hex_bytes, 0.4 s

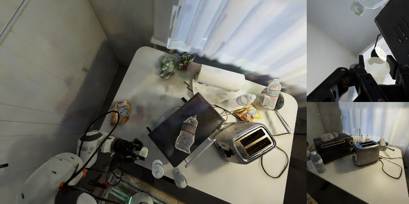R -46 690 -112, 92 -32 -24, 39 62 68, 40. Camera 898, -1 98 21, 100 1 0

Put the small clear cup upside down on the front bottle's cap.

8C96D29F590586AB5B8C6
